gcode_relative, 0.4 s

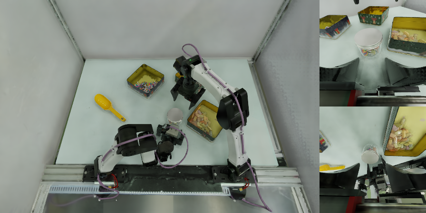R 326 -74 140, 2 -1 -100, -58 -82 0, 87. L 235 -24 24, 94 -32 -12, -33 -94 -8, 87. Camera -179 13 951, 51 3 -86, 2 -100 -3

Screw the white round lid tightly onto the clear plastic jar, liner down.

T1 G91 G1 X0.0 Y0.0 Z0.0 A0.0 B0.0 C0.0 S87.5
T2 G91 G1 X0.3 Y-1.1 Z0.6 A0.0 B-0.3 C0.2 S87.6
